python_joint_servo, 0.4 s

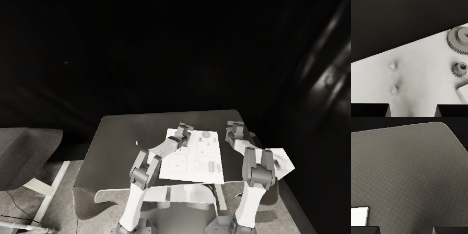R joints -11 119 76 8 0 0, 529 -354 34, 80 -16 -59, -19 -98 0, 13. L joints -31 131 97 -9 0 0, 501 -43 24, 64 -37 -67, -50 -87 0, 11. Camera -58 20 865, 70 0 -72, -2 -100 -2
right.servo_j([-0.194, 2.077, 1.319, 0.132, -0.001, -0.001])
right.gripper.move(0.013)
left.servo_j([-0.533, 2.283, 1.701, -0.158, -0.007, -0.004])
left.gripper.move(0.011)

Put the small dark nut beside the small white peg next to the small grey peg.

right.servo_j([-0.194, 2.075, 1.319, 0.128, 0.009, -0.004])
right.gripper.move(0.000)
left.gripper.move(0.000)
